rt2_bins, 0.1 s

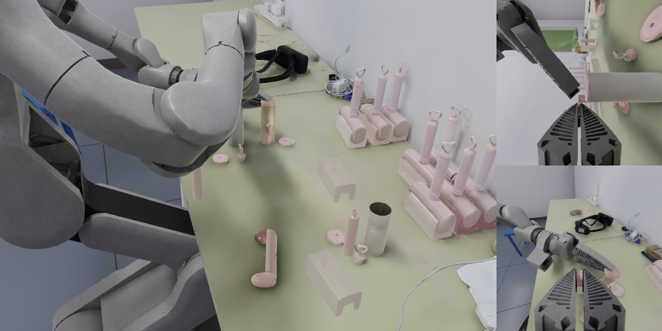R 465 197 128, 19 70 -69, 96 -27 0, 15. L 545 203 112, 71 -70 0, 0 0 -100, 2. Camera 161 -839 677, 26 78 -57, 95 -31 0

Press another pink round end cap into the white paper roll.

0 128 128 127 128 128 128 220 128 128 128 128 128 128 255
